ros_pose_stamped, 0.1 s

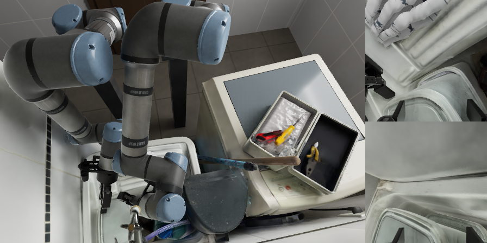R 640 -201 226, 70 -37 -61, -71 -24 -66, 77. L 650 -97 224, -20 -52 -83, 48 68 -55, 78. Camera 738 87 1122, -39 7 -92, 19 98 0
right_pose: {position: {x: 0.6403, y: -0.2015, z: 0.2258}, orientation: {x: -0.661, y: 0.606, z: -0.429, w: 0.110}}
right_gripper: {position: 0.0774}
left_pose: {position: {x: 0.6499, y: -0.0967, z: 0.2240}, orientation: {x: -0.271, y: -0.917, z: 0.292, w: 0.023}}
left_gripper: {position: 0.0777}

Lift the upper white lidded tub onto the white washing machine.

right_pose: {position: {x: 0.6618, y: -0.2090, z: 0.2139}, orientation: {x: -0.644, y: 0.623, z: -0.431, w: 0.112}}
right_gripper: {position: 0.0776}
left_pose: {position: {x: 0.6643, y: -0.1074, z: 0.2063}, orientation: {x: -0.300, y: -0.905, z: 0.300, w: 0.033}}
left_gripper: {position: 0.0783}
